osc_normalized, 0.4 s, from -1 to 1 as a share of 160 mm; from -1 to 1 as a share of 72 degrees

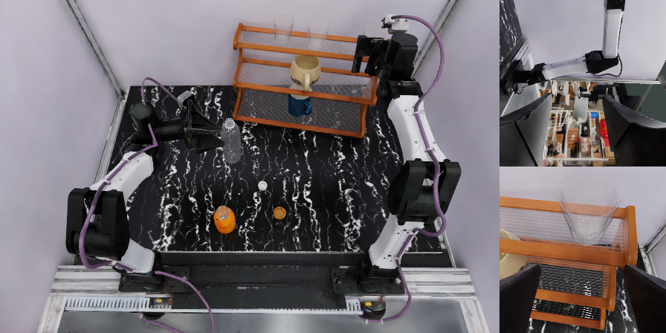R 570 -329 339, 98 -4 -22, -4 -100 -1, 91. L 310 110 312, 16 -99 0, 3 0 100, 57. Camera -168 9 967, 50 2 -86, 1 -100 -2

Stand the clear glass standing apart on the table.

[0.005, 0.001, -0.004, 0.002, 0.003, 0.003, -0.99, -0.003, 0.003, 0.001, 0.001, -0.002, 0.000, -0.22]
